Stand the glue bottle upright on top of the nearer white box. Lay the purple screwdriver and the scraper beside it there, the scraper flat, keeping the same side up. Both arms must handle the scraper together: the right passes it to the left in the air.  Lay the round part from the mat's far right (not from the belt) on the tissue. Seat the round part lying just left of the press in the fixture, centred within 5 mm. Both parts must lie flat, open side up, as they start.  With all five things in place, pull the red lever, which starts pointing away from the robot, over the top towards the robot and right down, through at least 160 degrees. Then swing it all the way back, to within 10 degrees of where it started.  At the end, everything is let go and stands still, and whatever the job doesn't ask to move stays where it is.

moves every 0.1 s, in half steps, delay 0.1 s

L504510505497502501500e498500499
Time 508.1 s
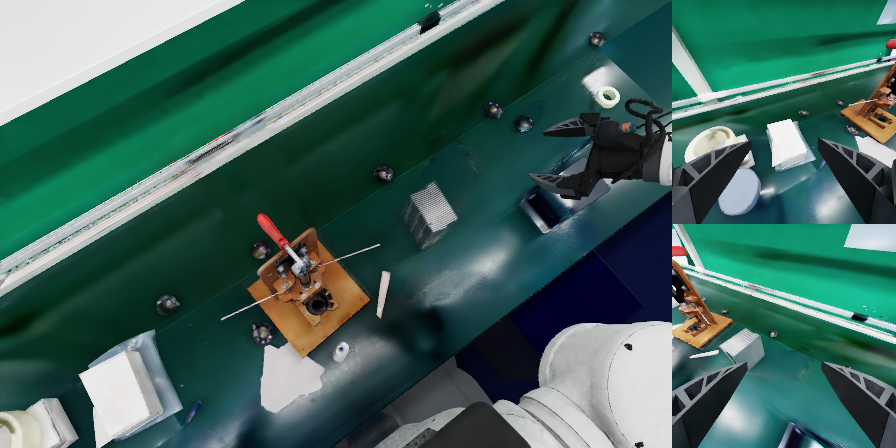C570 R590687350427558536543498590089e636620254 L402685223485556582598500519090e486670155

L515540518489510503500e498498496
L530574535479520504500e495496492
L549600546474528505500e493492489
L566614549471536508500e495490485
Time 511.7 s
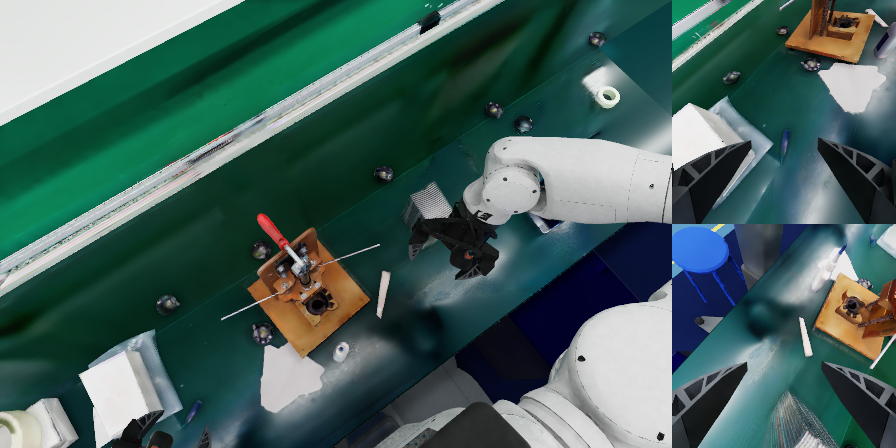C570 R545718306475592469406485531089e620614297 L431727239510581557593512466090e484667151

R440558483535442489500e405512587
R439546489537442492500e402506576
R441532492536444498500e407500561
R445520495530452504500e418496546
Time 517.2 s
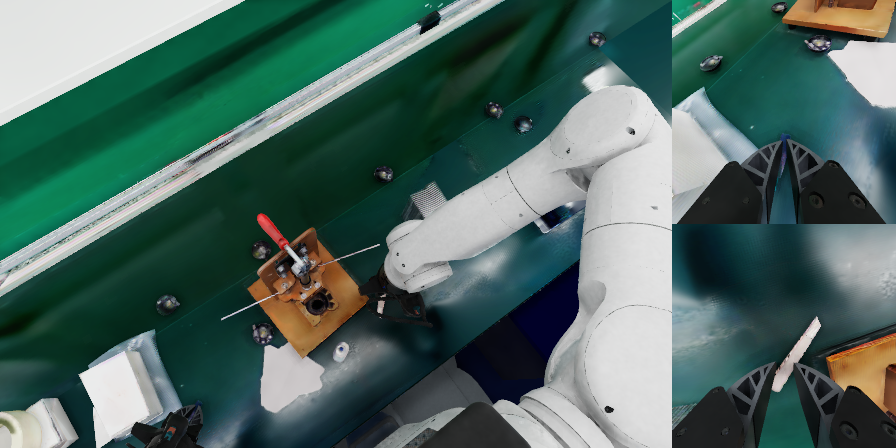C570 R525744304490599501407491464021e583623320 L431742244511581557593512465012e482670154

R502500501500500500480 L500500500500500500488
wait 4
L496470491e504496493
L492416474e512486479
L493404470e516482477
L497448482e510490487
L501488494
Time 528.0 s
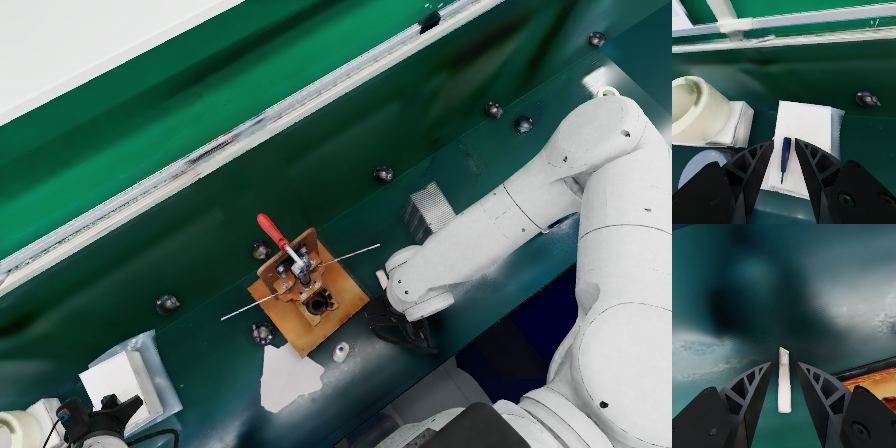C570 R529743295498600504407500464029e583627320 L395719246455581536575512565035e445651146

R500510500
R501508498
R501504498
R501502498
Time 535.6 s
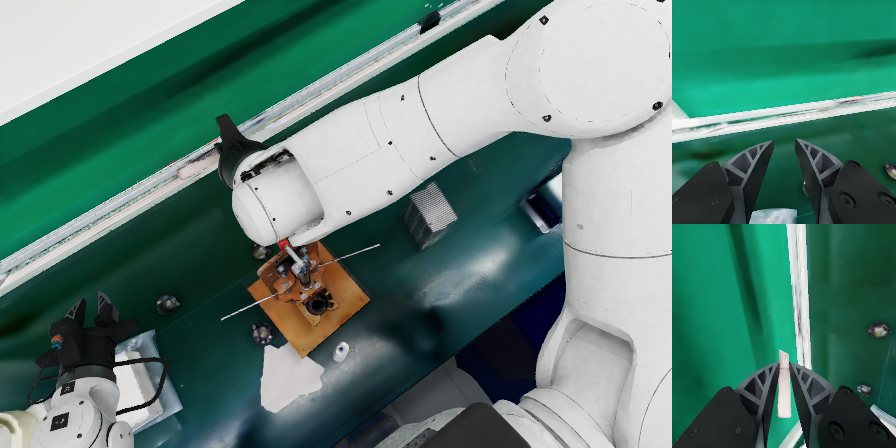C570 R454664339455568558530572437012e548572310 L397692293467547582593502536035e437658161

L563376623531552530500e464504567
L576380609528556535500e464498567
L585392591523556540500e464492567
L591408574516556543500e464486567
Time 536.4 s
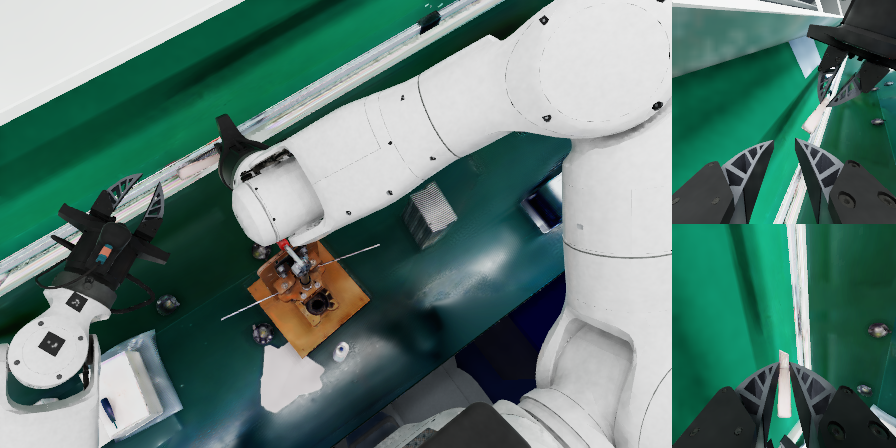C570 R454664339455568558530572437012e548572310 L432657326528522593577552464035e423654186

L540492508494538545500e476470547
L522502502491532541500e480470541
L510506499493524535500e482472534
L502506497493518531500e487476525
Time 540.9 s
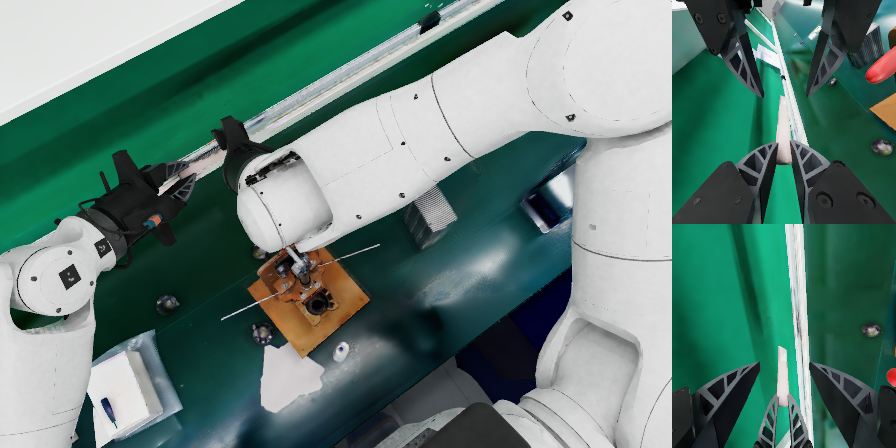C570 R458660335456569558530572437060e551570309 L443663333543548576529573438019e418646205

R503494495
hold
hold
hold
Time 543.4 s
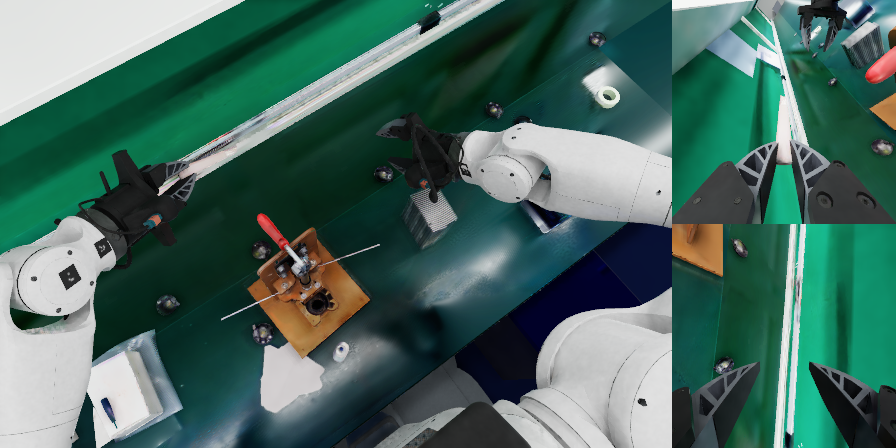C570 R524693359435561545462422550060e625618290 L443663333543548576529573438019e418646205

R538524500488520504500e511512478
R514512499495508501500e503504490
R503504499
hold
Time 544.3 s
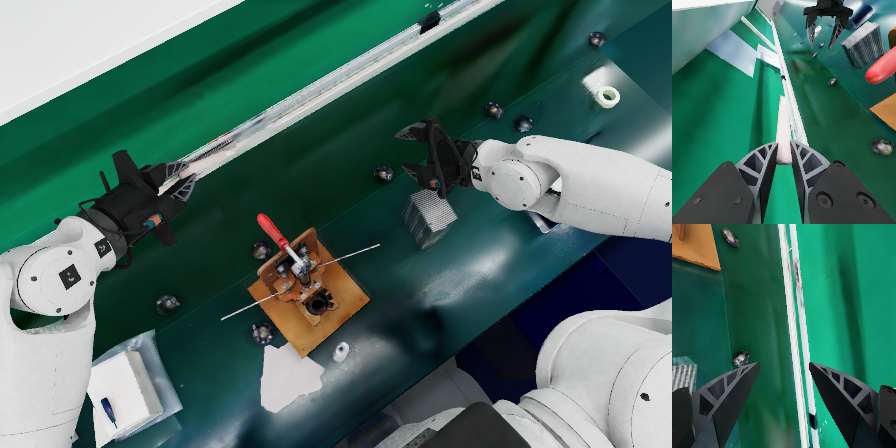C570 R532698360439562549472425560060e627621286 L443663333543548576529573438019e418646205

R547522534489516495500e497488510
R562526545489522495500e495484511
R573532549486528496500e493482515
R582532557483532497500e491482518
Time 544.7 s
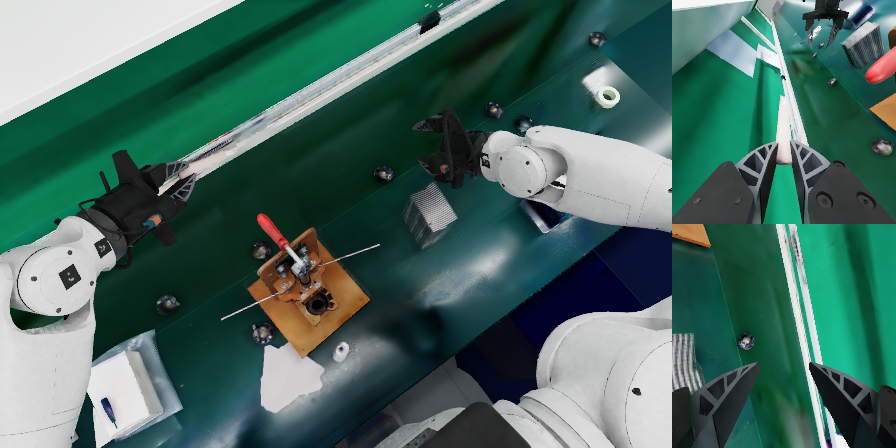C570 R542703367447568551480432570060e626619288 L443663333543548576529573438019e418646205

R586530562484534500500e489484522
R591528562484538500500e485484524
R593528563483540501500e483488527
R587524565485542505500e480492530
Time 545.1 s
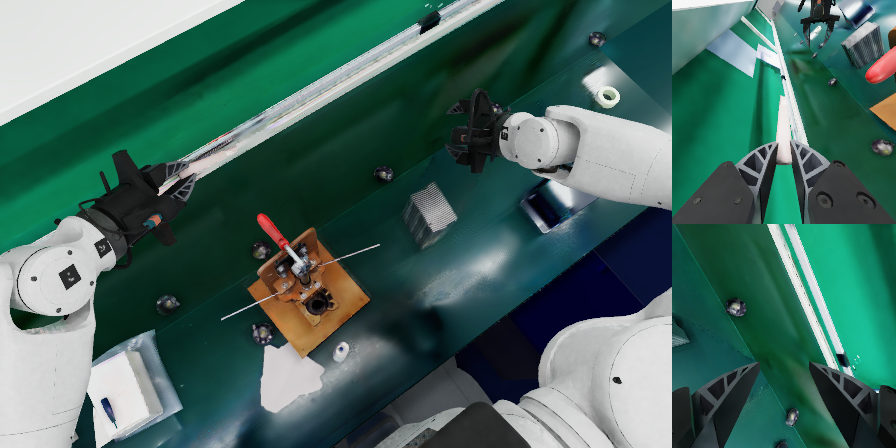C570 R560709379461575553501442582060e624616292 L443663333543548576529573438019e418646205

R585524564486544508500e478498529
R580524560485546510500e477502530
R575522557486548512500e475508529
R567524552488548516500e476514528
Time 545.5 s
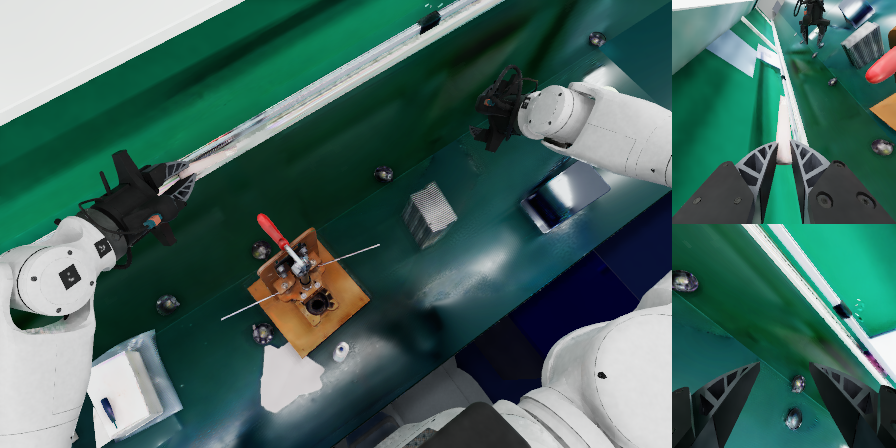C570 R577714391473579555534454582060e619615298 L443663333543548576529573438019e418646205

R564528546490548517500e477520523
R561530539489548519500e478526521
R557532533490548520500e478530517
R554534526492546521500e480532514
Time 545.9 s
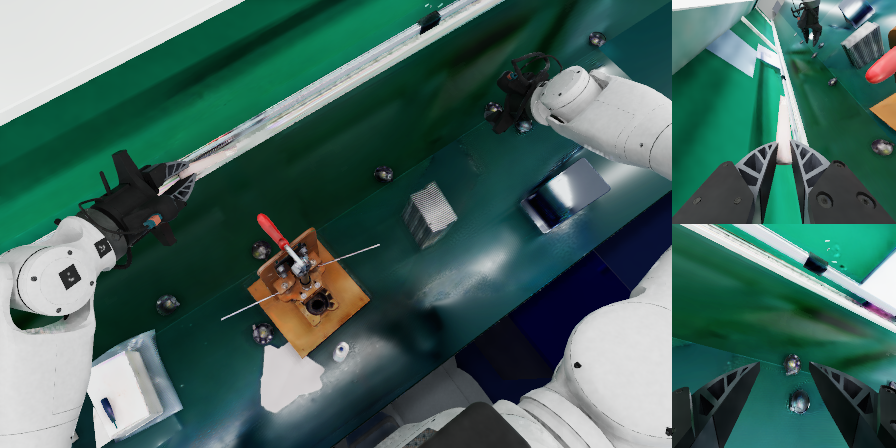C570 R590720400482581556567469567060e615619303 L443663333543548576529573438019e418646205

R552538518492546521500e482532510
R552538511492544521500e484532507
R551536505493540519500e486532503
R549534500496538518500e490530501
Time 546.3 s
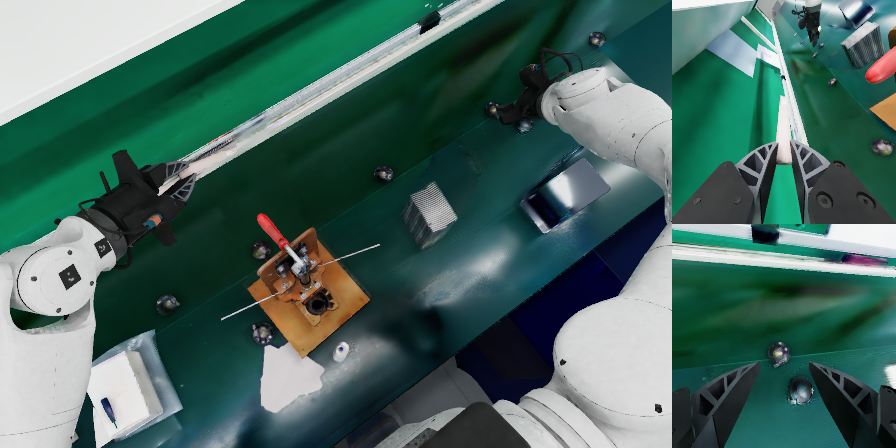C570 R601727403487582556590485542060e611626305 L443663333543548576529573438019e418646205

R545532495497534517500e492528498
R542530493497528512500e492526498
R535524493497524510500e494520499
R525518494498518508500e497516498
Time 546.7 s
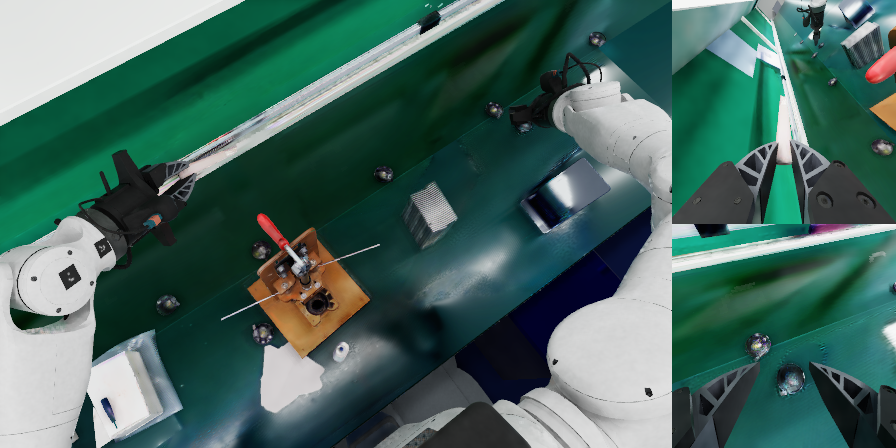C570 R610733402491582557598497520060e610631304 L443663333543548576529573438019e418646205

R516510496500510504500e498510499
R507506497e498504499
hold
hold
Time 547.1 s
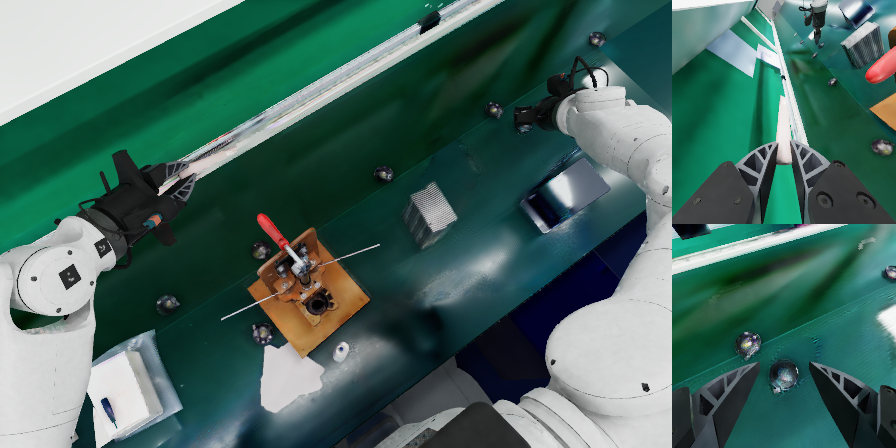C570 R612735402492582557599500514060e609632304 L443663333543548576529573438019e418646205

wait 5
L502500501499500497490e502504501
L509502501501498491490e508512498
L519504500502494485490e514526492
L526508499504492479490e524538487
L530510497506490471490e532550482
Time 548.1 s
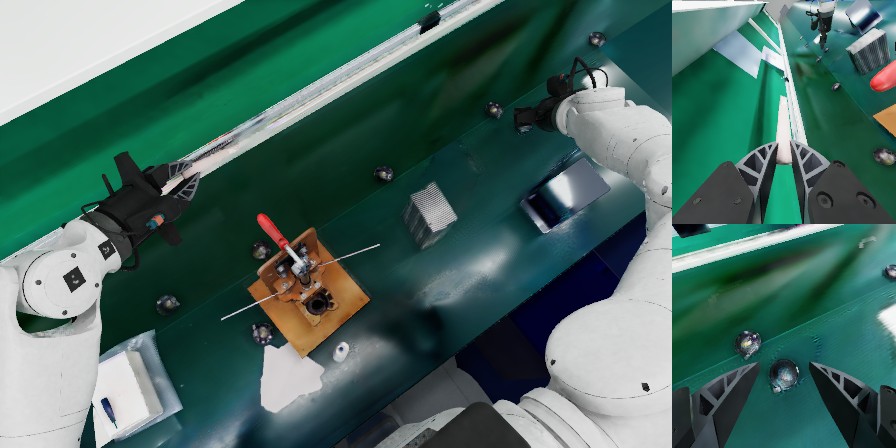C570 R612735402492582557599500514060e609633304 L445663334544544578537571440019e421650204

L525514494505484465490e542558474
L517520487501480461490e551564466
L505524480501476456490e561566457
L489532472499468455490e570564447
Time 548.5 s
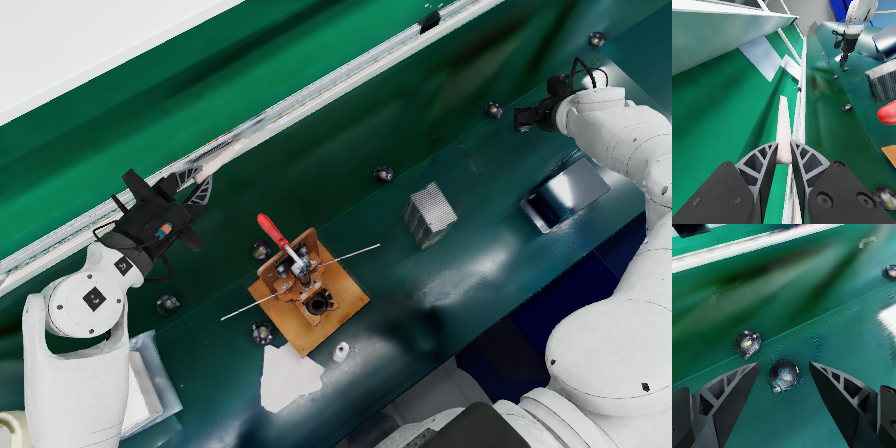C570 R612735402492582557599500514060e609633304 L449665333543530585561561449019e429661198

L473546460498464454490e578560437
L458558446495460455490e588554429
L439576430489454456490e593544423
L429586412485452458490e596532418
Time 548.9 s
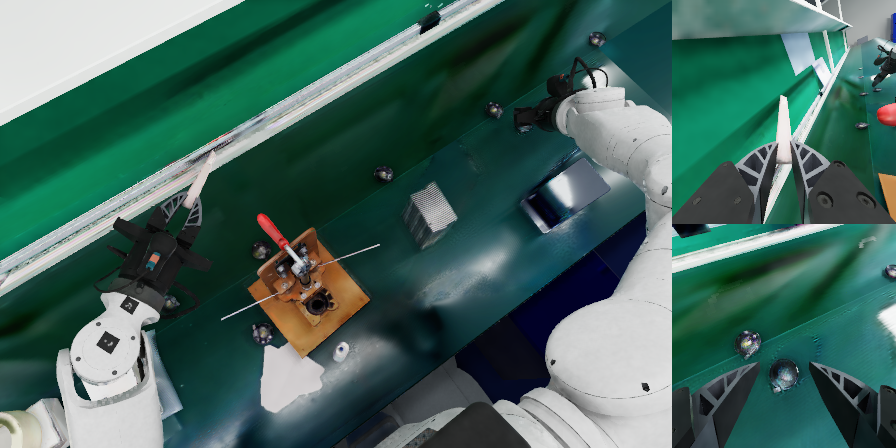C570 R612735402492582557599500514060e609633304 L440674324525521595588536469019e445672186

L423600392482450461490e599520415
L421608375481448465490e601506414
L426614357476450469490e599494415
L432612342472452473490e594482419
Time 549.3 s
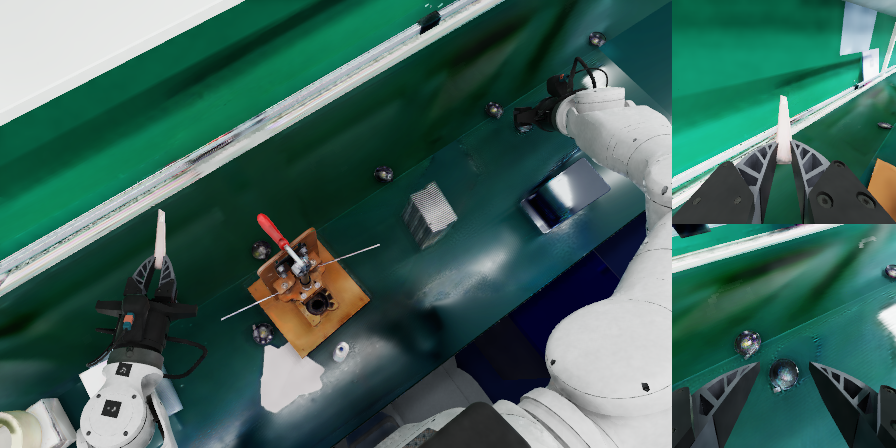C570 R612735402492582557599500514060e609633304 L423693302495530595600509502019e464676169

L442602334473454479490e588472425
L454592334473458483490e581466432
L465580338473462486490e570462442
L473562355476468490490e560464452
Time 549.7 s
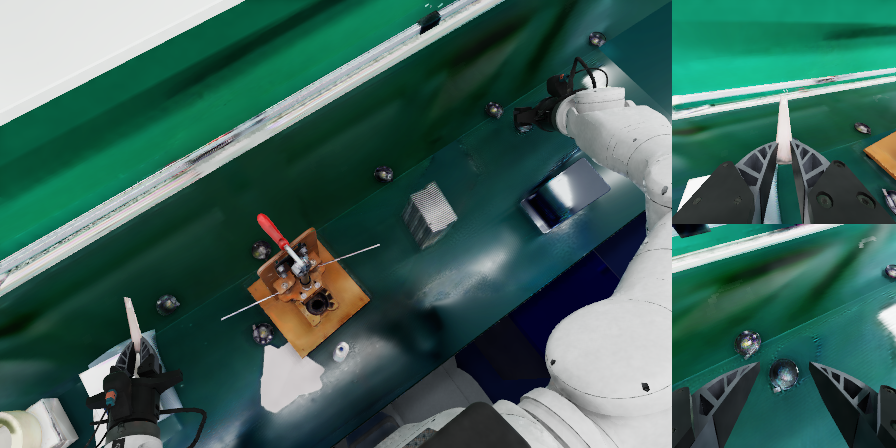C570 R612735402492582557599500514060e609633304 L411712269472549582594499533019e481671155

L481548376479476492490e546468463
L488530408484482495490e533474473
L495518443490488497490e521484485
L499506478e509494494
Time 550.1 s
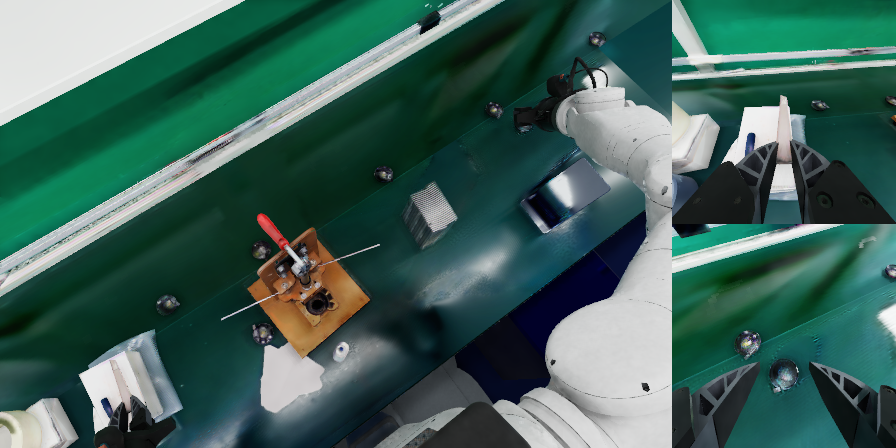C570 R612735402492582557599500514060e609633304 L407721247462561569588500548019e489665148

L500502493
hold
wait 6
L500508500e497502501
L500526500e495504504
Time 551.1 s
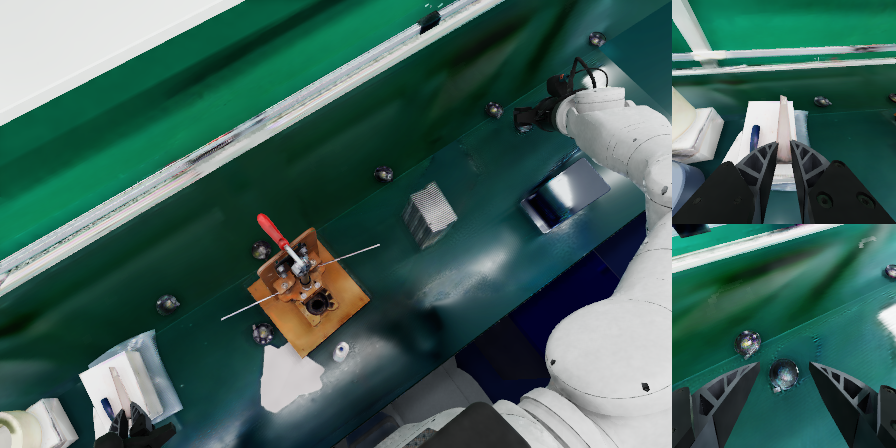C570 R612735402492582557599500514060e609633304 L407721246461562569587500549019e490664148

L500534500498502499490e492506505
L500520500e495504504
L501504503
L502500504
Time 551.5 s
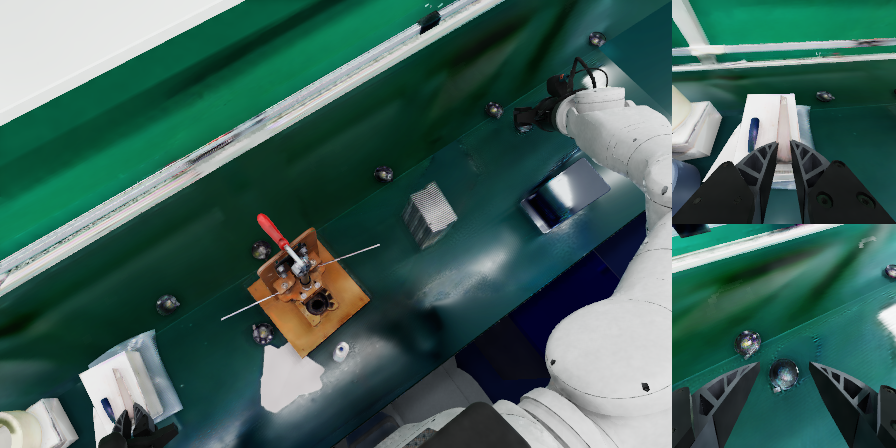C570 R612735402492582557599500514060e609633304 L407726245461562568587500549019e490665148

L502500504
hold
L501500503500502500522
L502500501500500500522
L500488500500500500516
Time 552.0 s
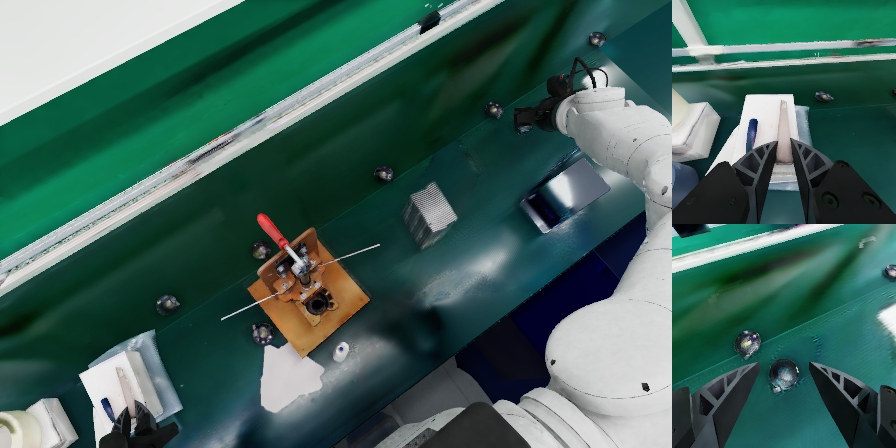C570 R612735402492582557599500514060e609633304 L407726246462562569588500548030e489665148

L500476500
L498482499
L499482497
L499476497
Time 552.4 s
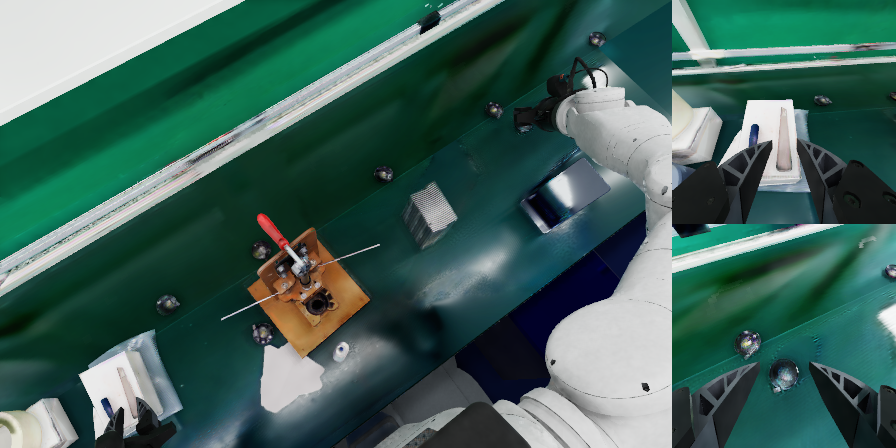C570 R612735402492582557599500514060e609633304 L407722246462562569587500548039e490664148

L499480497
L501492498
hold
hold
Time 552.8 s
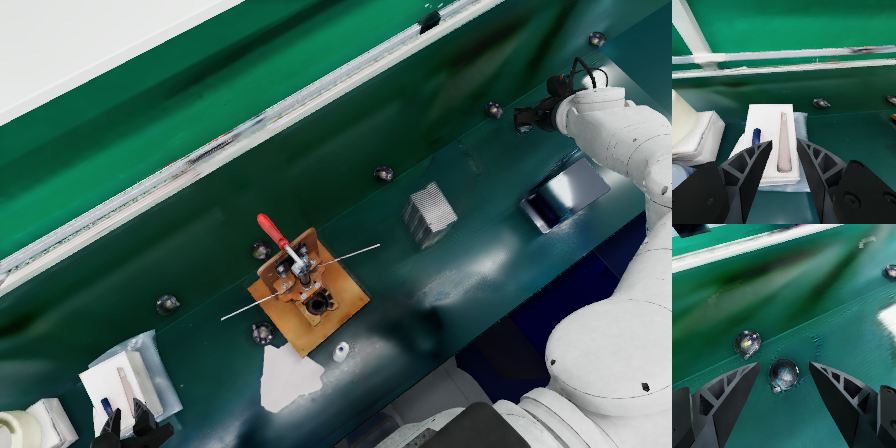C570 R612735402492582557599500514060e609633304 L407719246462562569588500548039e490664147

hold
L518502513502508501500e498500499
L570506554506530501500e492500498
L644514594511560502500e483500497
L714522606512584500500e476500497
L763526583511596497500e472500497
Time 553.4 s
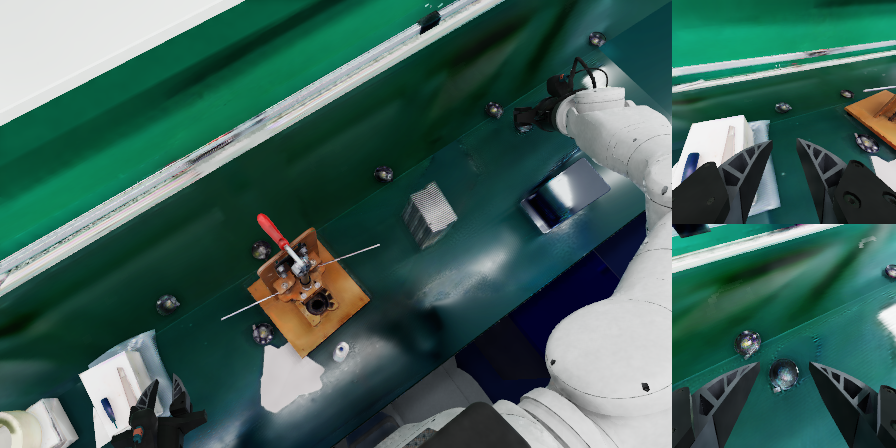C570 R612735402492582557599500514060e609633304 L429721260485557581598500518039e488664147

L784524537511602497500e473498495
L768524487508596498500e477498495
L713520458505578499500e482498496
L629512461502548497500e487498499
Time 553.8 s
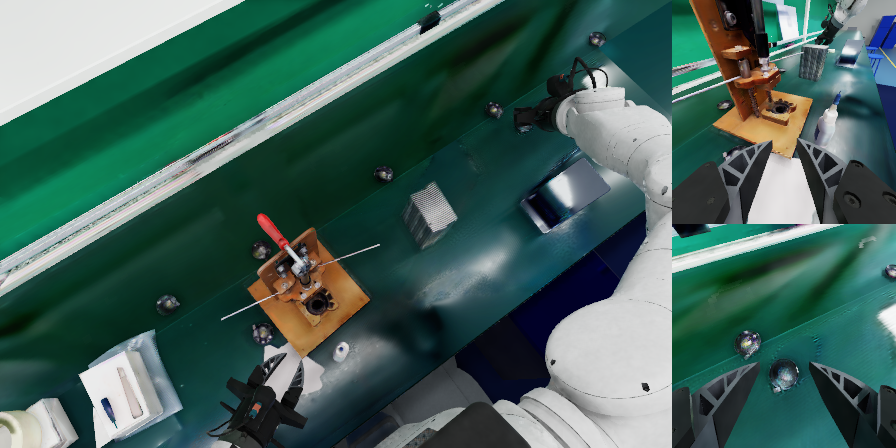C570 R612735402492582557599500514060e609633304 L484725264543551575586500450039e483663146

L548506482501518498500e493500500
L508502498
hold
hold
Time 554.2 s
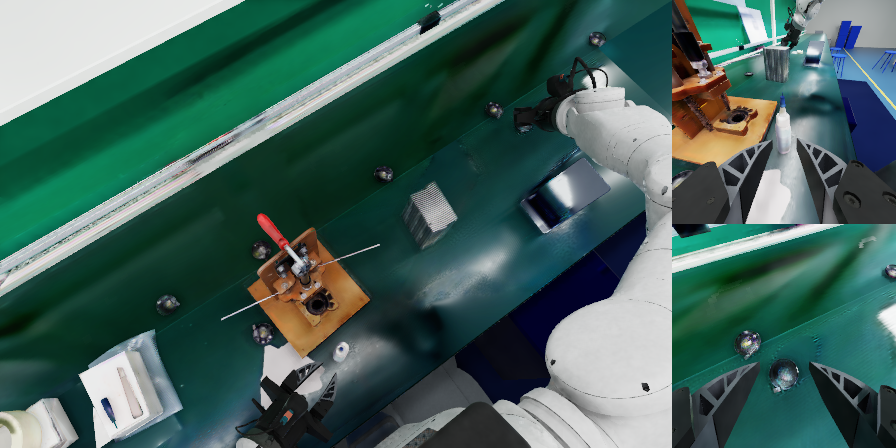C570 R612735402492582557599500513060e609633304 L496726261554549568578500438039e482664146

hold
L512516519e498514515
L539544554e498538546
L549544565e497542555
L527516540e497524531
L504502512
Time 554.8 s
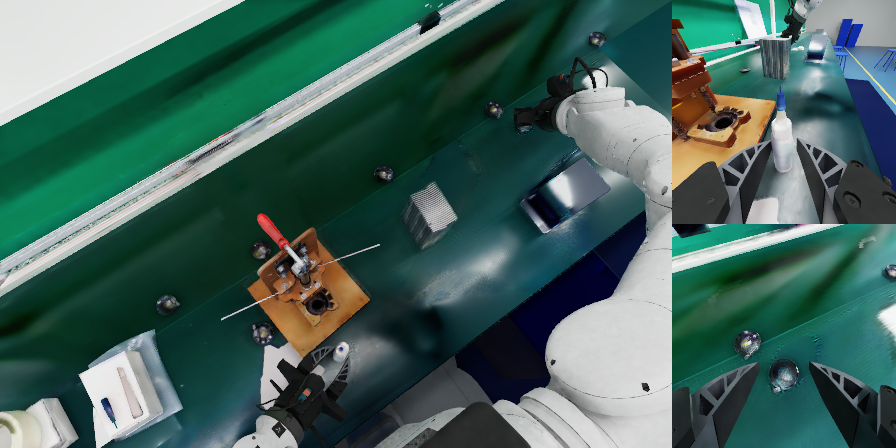C570 R612735402492582557599500513060e609633304 L502733269554550568578500438039e481669152

hold
hold
hold
L499498502500500500475
L499498502500500500475
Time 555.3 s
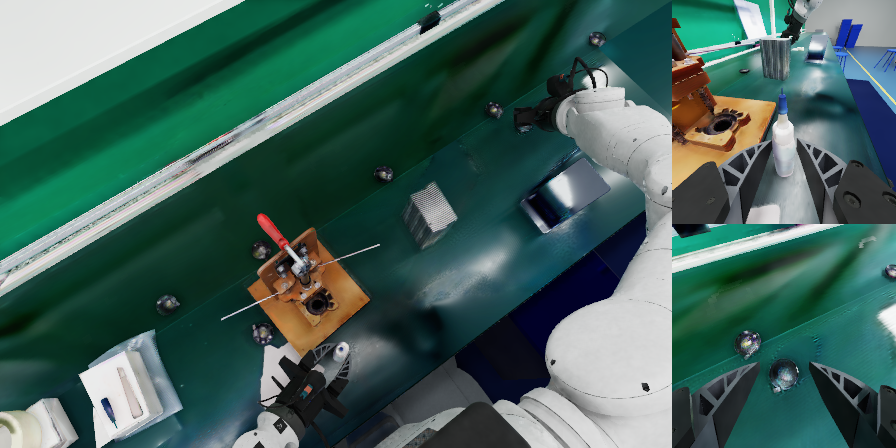C570 R612735402492582557599500513060e609633304 L502733270554550568578500438033e481669153

L501498503500500500487
L502498501500500500489
L500498500500500500489
L500500500500500500489
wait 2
L500488500e502498497
L501456503e506494490
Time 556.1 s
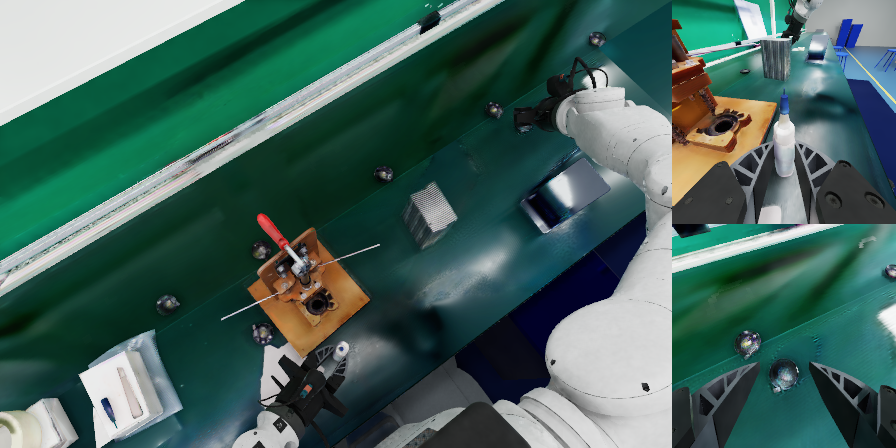C570 R612735402492582557599500513060e609633304 L502733270554550568578500438025e482669153

L501418503e512488484
L500398500e515484479
L499402497e514484481
L499434497e510490487
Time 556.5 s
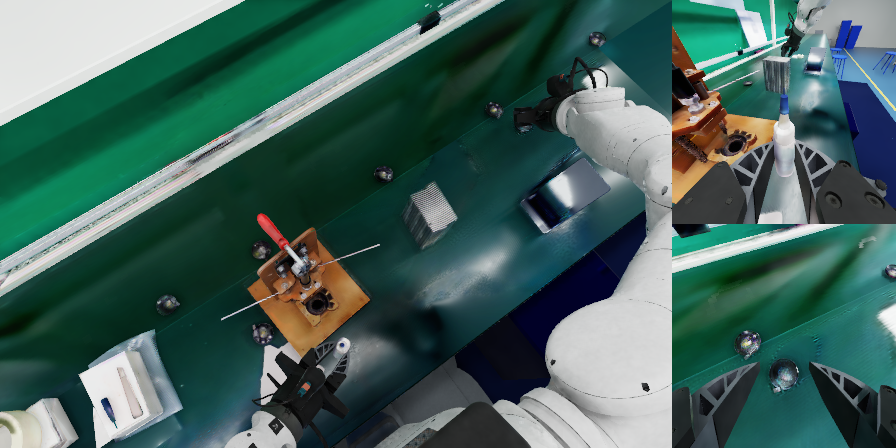C570 R612735402492582557599500513060e609633304 L503716270554550568578500438025e483667150

L499472497e505496496
L499496497
hold
hold
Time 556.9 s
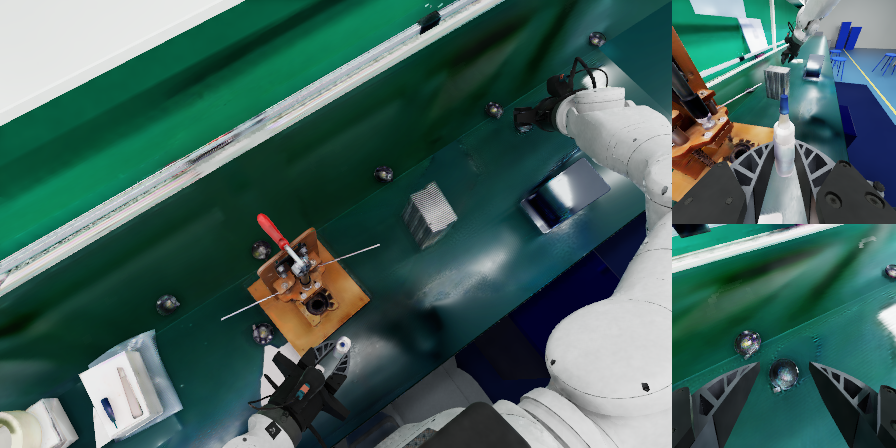C570 R612735402492582557599500513060e609633304 L503711270554550568578500438025e484666148

hold
L484506500497498501490e495502501
L443522501495488501490e483502501
L382538501492476502490e467502501
L324546496488466504490e455502501
L275536492488456504490e445500502
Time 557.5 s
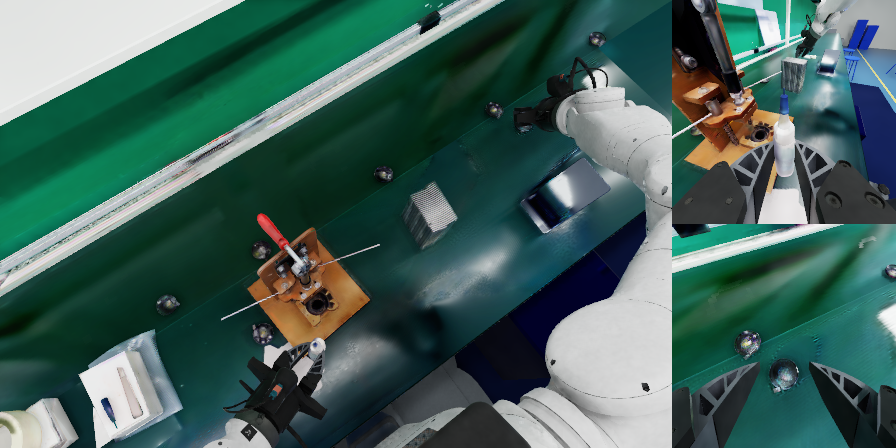C570 R612735402492582557599500513060e609633304 L486716270546553572585497448025e480666148

L239514487492448505490e438498502
L219488477498444508490e438494502
L220458468502444508490e440490503
L241434460508446507490e444488503
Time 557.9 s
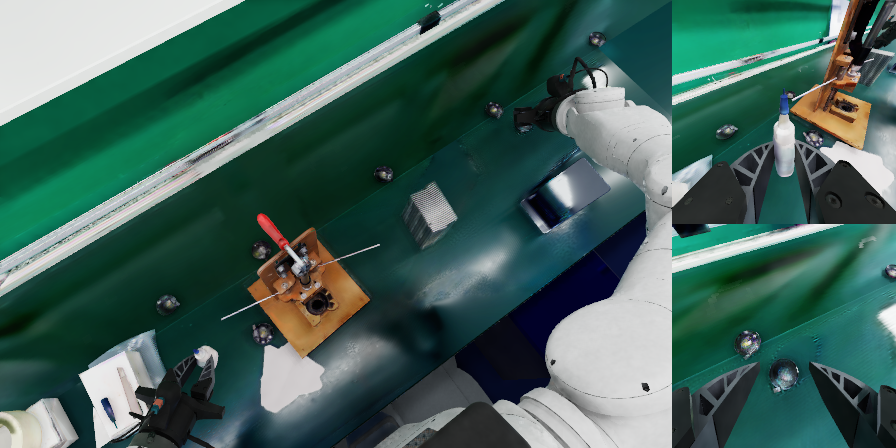C570 R612735402492582557599500513060e609633304 L433717266515556581599497484025e469665149

L277420458512454507490e452488501
L334428462511466505490e463490503
L400452476507478504490e477494503
L459480491503492502490e490498501
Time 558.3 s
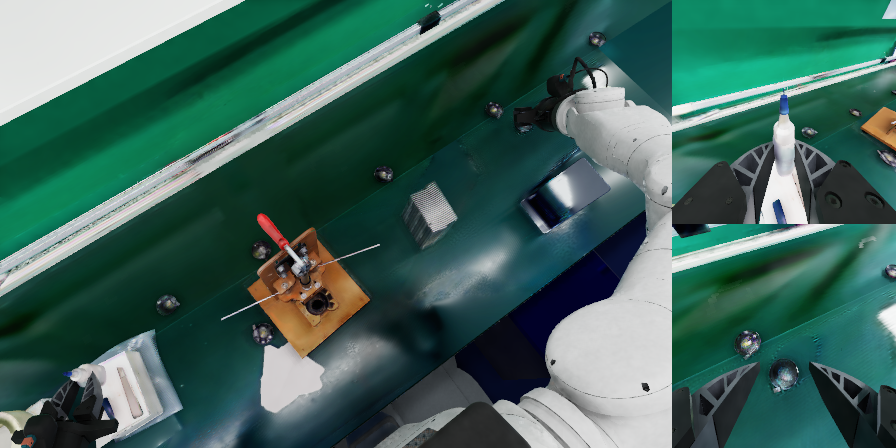C570 R612735402492582557599500513060e609633304 L393703258489550586599499513025e460663149

L491494499
L497498501
hold
hold
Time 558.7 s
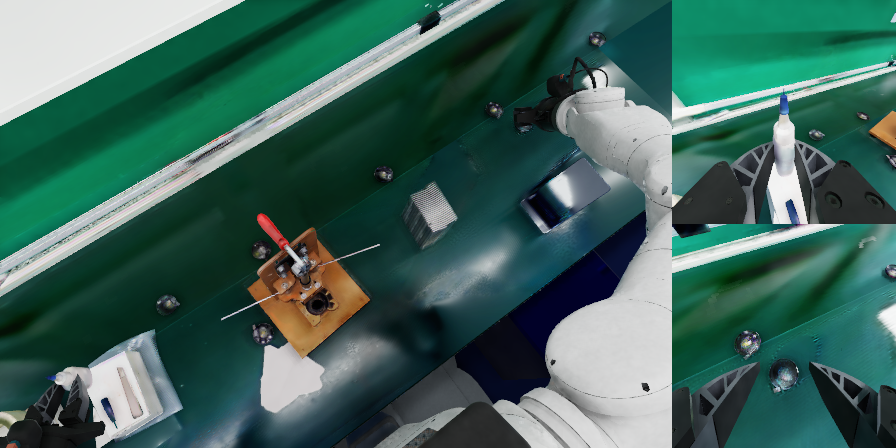C570 R612735402492582557599500513060e609633304 L390701258487550586599500515025e459663149

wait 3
L497530501e500504504
L497588501e497508512
L503606499e496510514
L507560497e499506506
L502514501
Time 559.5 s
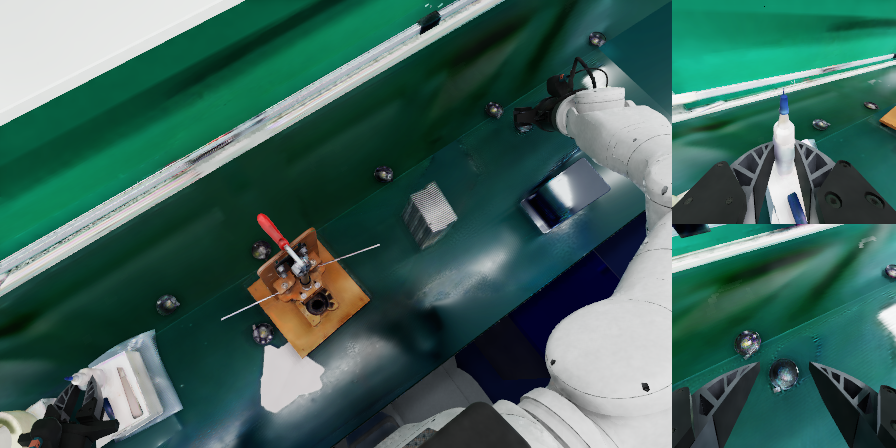C570 R612735402492582557599500513060e609633304 L390715257487549586599500515025e458664151

hold
hold
hold
hold
L500500500500498500533
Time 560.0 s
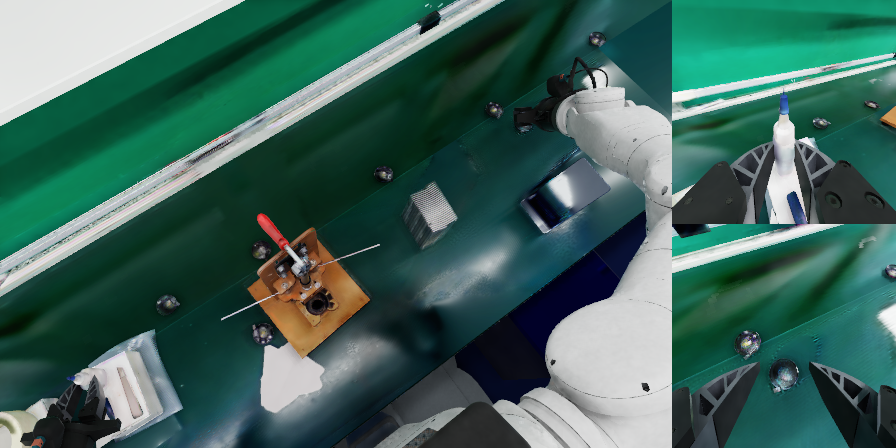C570 R612735402492582557599500513060e609633304 L390716258487549586599500515025e458664152

L500500500500500500533
L501500498500500500523
L501500498500500500505
hold
